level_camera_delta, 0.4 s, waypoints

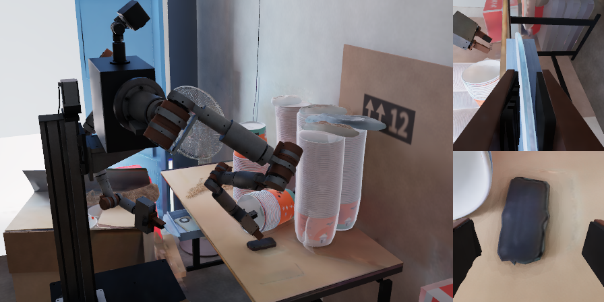R 104 914 1620, 55 79 29, 46 1 -89, 71. L -282 1026 1873, 78 15 -61, -13 99 8, 9. Camera 992, 0 34 94, 100 0 0

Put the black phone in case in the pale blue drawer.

R516546514499512500501 L500500500500500500495
